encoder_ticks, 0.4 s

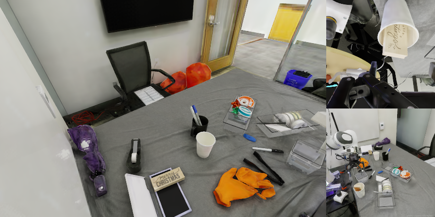R joints 24 -24 -47 -165 -72 120 137, 261 -227 197, -18 -58 -80, 96 -26 -2, 80. Camera 307 606 660, 66 -43 -61, -56 -82 -3
2317,1771,1511,174,1230,3418,3603,80

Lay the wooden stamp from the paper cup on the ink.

2309,1761,1509,180,1231,3410,3586,80
